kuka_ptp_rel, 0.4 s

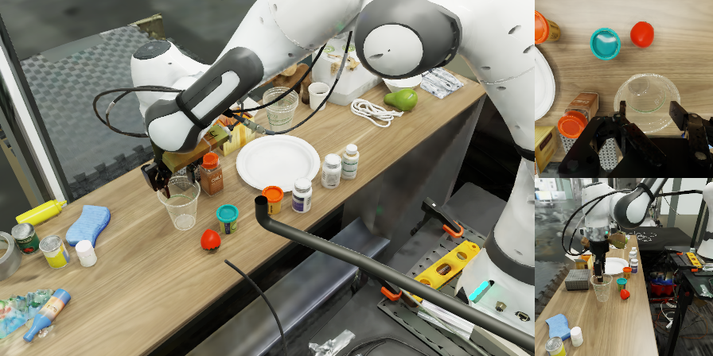R joints 32 43 -6 -95 5 137 22, 612 302 124, -1 -1 -100, 0 100 -1, 58. Camera -88 680 912, 52 -48 -70, -68 -73 0

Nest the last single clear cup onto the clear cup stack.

PTP_REL {A1 -0.11, A2 2.10, A3 0.16, A4 0.58, A5 0.21, A6 1.53, A7 -0.10}
GRIP(57.5)
